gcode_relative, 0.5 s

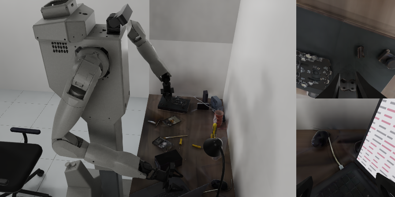R 452 -246 115, 94 -1 -35, -1 -100 0, 89. L 352 598 68, 12 3 -99, -99 -10 -12, 21. Base. Camera 376 -1240 1334, -8 82 -56, 100 10 0

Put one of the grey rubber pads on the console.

T2 G91 G1 X-7.4 Y0.7 Z-15.8 A0.0 B0.5 C0.0 S18.6
